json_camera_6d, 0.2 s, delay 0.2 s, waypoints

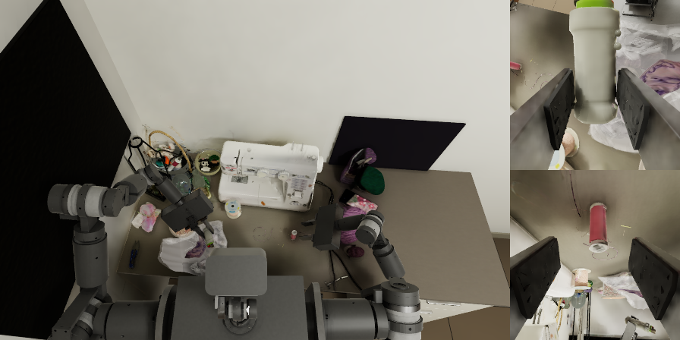R 191 237 1200, -62 27 73, -25 82 -51, 51. L -174 224 1120, 48 72 50, -86 49 13, 30. Camera 1230, 0 -53 -85
{"right": {"position": [0.191, 0.237, 1.200], "rotation": [0.740, 0.505, 0.445, -0.250, 0.820, -0.515], "gripper": 0.051}, "left": {"position": [-0.174, 0.224, 1.120], "rotation": [0.153, 0.490, -0.858, -0.863, 0.489, 0.126], "gripper": 0.030}}

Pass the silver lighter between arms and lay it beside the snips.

{"right": {"position": [0.190, 0.237, 1.201], "rotation": [0.739, 0.507, 0.444, -0.252, 0.819, -0.516], "gripper": 0.048}, "left": {"position": [-0.287, 0.212, 1.131], "rotation": [-0.087, 0.640, -0.763, -0.982, 0.072, 0.172], "gripper": 0.000}}
